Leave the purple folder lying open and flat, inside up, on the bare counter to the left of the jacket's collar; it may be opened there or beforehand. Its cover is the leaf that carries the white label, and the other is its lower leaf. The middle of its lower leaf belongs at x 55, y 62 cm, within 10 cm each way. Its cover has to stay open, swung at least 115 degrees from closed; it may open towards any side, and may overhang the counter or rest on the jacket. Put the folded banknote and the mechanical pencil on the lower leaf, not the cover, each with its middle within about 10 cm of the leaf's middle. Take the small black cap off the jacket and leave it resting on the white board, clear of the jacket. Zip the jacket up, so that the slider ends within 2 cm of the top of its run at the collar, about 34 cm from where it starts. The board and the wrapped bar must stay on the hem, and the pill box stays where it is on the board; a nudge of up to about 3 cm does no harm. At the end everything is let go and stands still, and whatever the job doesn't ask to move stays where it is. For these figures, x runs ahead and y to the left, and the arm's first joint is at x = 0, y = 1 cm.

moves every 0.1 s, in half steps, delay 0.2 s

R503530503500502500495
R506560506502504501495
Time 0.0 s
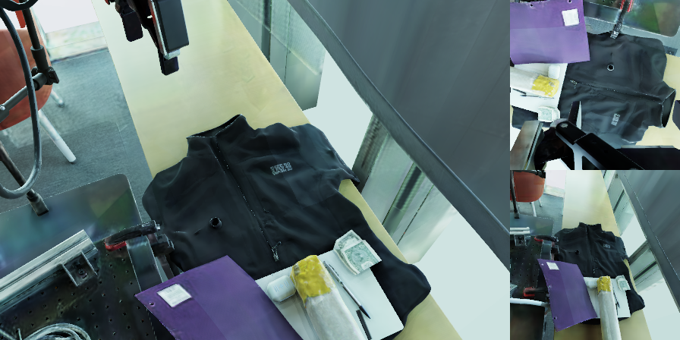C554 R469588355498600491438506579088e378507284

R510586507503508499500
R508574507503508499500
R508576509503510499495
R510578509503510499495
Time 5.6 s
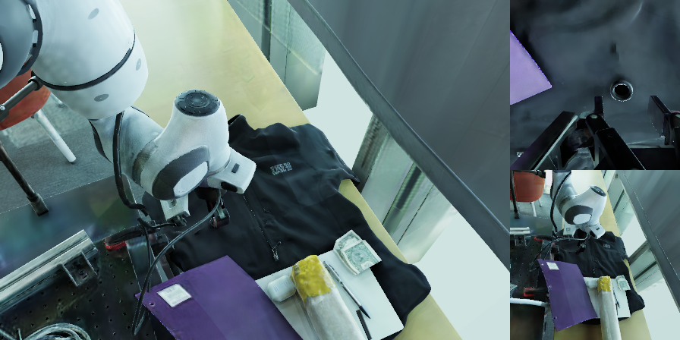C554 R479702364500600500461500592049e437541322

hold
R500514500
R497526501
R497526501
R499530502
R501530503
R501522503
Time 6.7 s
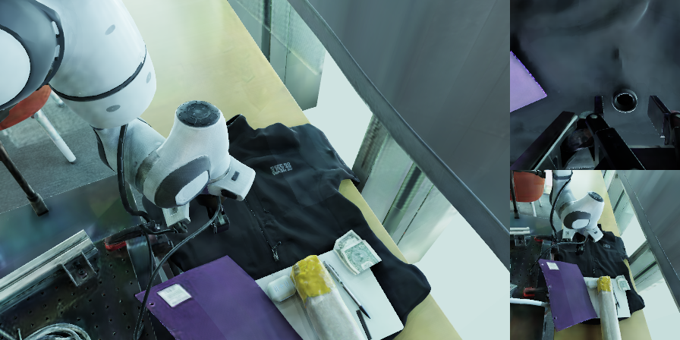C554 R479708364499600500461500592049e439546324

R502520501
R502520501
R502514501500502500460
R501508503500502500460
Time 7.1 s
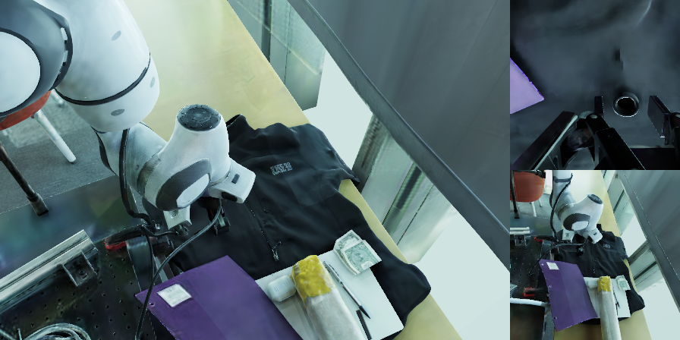C554 R479710364500600500461500592049e439547325

R501502503500500500460
R501500503500500500464
R500500500500500500472
R500500500500500500473
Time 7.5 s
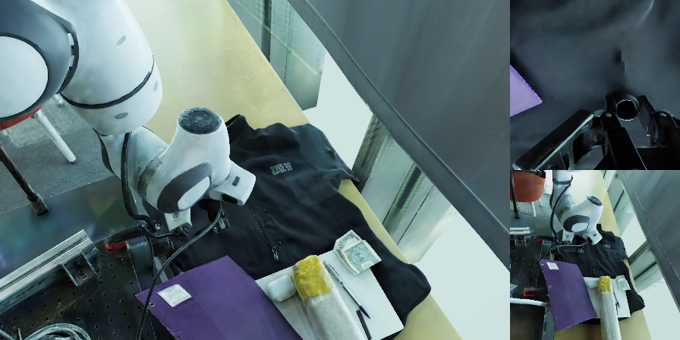C554 R479712364499600500462500592027e440549325

R500500500500500500473
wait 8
R505456497
R508412496
R532400485
R546398466
R556410451
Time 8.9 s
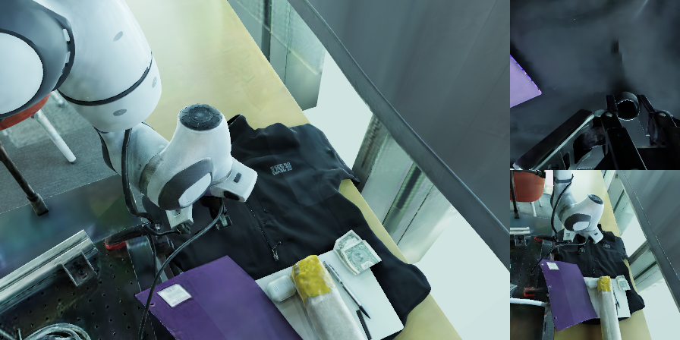C554 R480710365501600500462500592026e440548325

R561434442
R564452443500496506490
R566464450500496506490
R544474468502496507490
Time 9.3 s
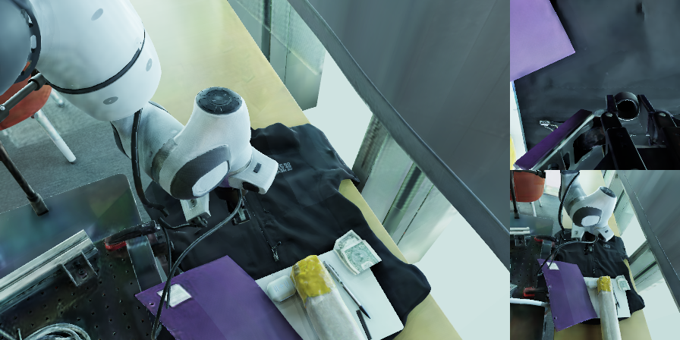C554 R492697360503600499463502593026e438540318

R546476473502496507490
R552476475502496507490
R564474470502496507490
R549480478502496507490
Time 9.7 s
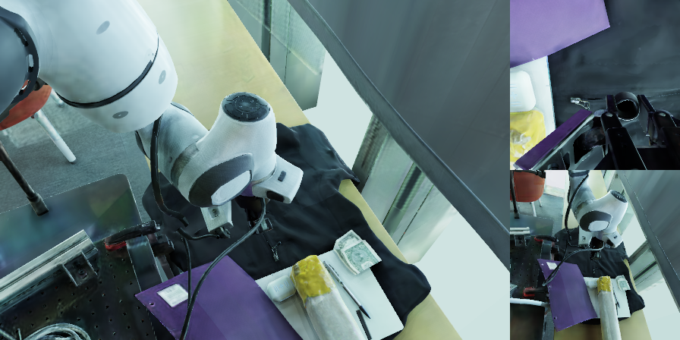C554 R502694353503600499464502593026e441540312

R554482475502496507490
R558484475504496508490
R568484471504496508490
R552488481504496508490
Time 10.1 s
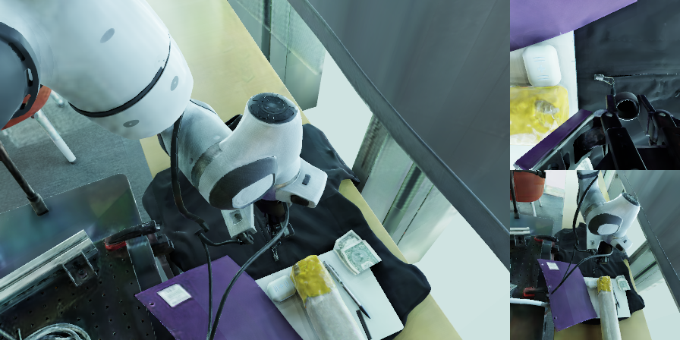C554 R511690348503600498463503593026e443540309

R555490478504496508490
R559490479506496508490
R569488474506496508490
R552490481506498508490
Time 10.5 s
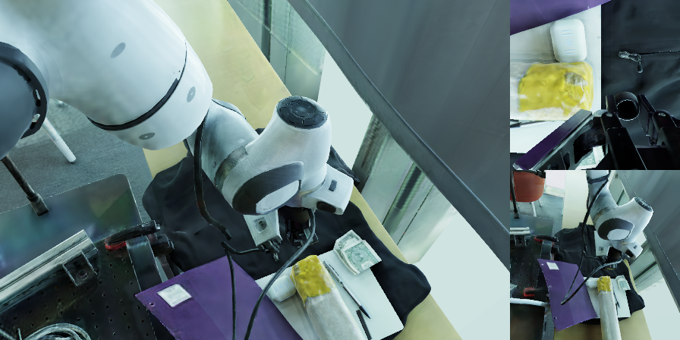C554 R521688343504600497463504593026e445541306

R556492476506498508490
R557496472506498508490
R567496467508496509490
R552498477508496509490
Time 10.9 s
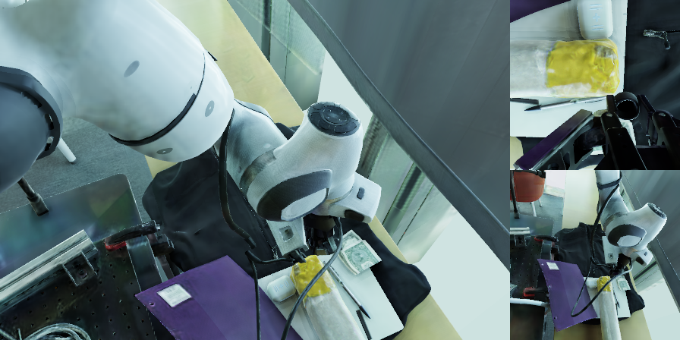C554 R531686338504600497463504593026e448544303

R553500471508496509490
R556502468508498509490
R563502459508498509490
R549502472508498507490
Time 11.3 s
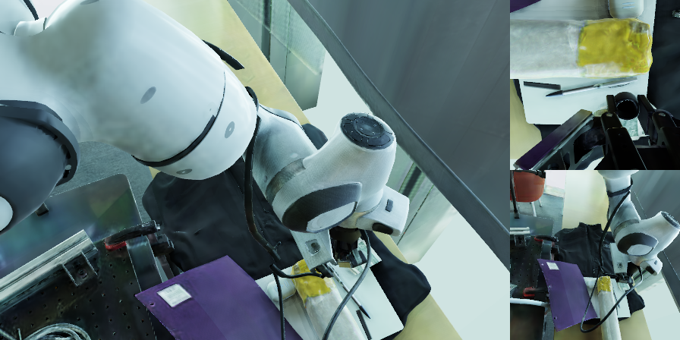C554 R540685332503600497463504593026e451548300

R553504466508496507490
R556506463508496507490
R564506457508496507490
R550506470508496507490
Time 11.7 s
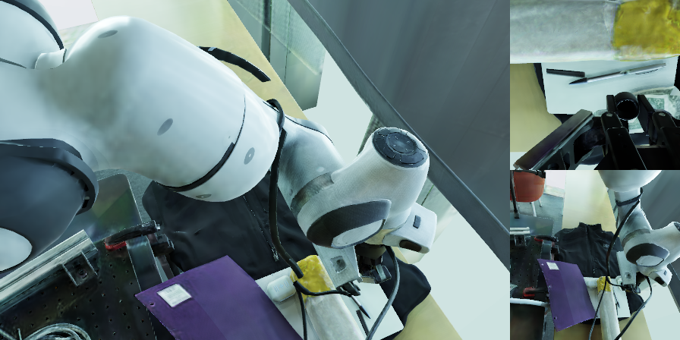C554 R548685325503600496463504593026e454551298

R553512466508496507490
R556516463508496507490
R565520456508498507490
R554544463509498505490
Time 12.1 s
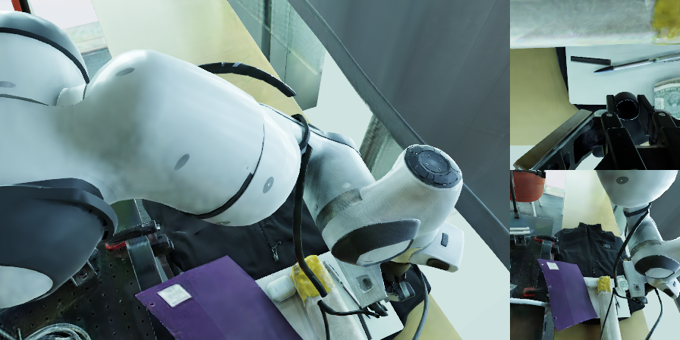C554 R557686318502600496463505593026e458558295

R540564475511498506490
R523574488509496505490
R513572498509496505490
R511548504509496505490
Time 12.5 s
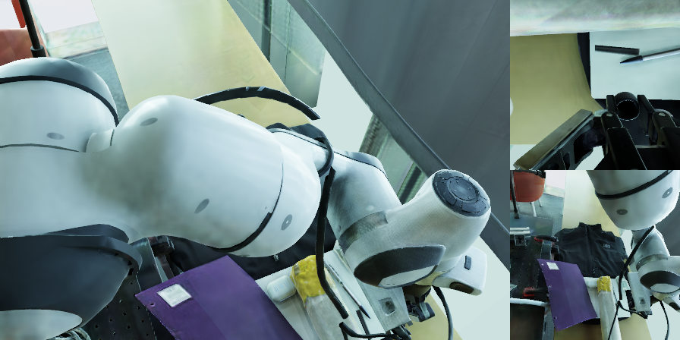C554 R563690311502600496463505593026e460565292

R511534504510496503490
R511524506510498503490
R507522504508498502490
R505520506508498502490
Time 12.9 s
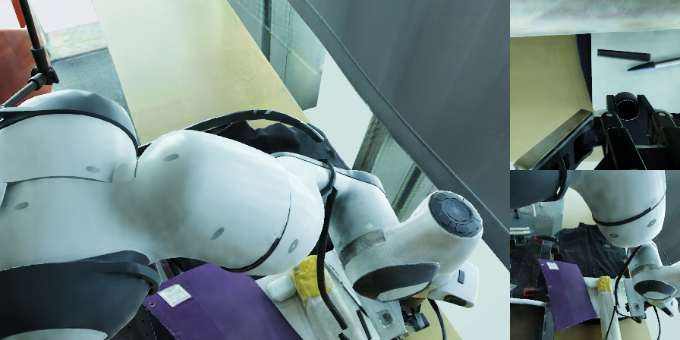C554 R564700310501600496463504593026e463575292

R503516505508498502490
R505514506508498502490
R505514506508498502490
R505516506508498502490
